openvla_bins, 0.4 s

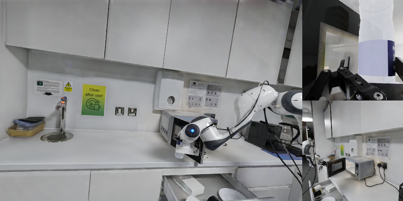R 224 278 1033, 7 38 92, -98 -12 12, 75. Camera 488, 12 -99 -10

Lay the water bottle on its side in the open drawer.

128 128 127 128 127 128 46
